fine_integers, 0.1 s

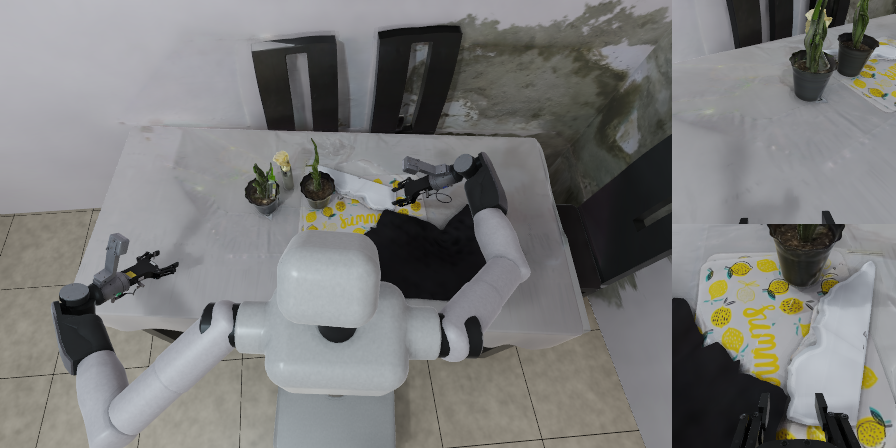R 516 -175 107, 2 71 -71, 100 -3 -1, 43. L 247 528 130, 69 -41 -60, -49 -87 4, 70. Camera -153 -2 1198, 45 2 -89, 4 -100 0
51646,-17540,10683,-17890,-17298,-7362,4301,24739,52802,13046,25210,-6306,12449,7040

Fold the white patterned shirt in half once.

51834,-20501,13612,-18010,-17385,-7408,4407,24739,52802,13046,25209,-6306,12449,7040
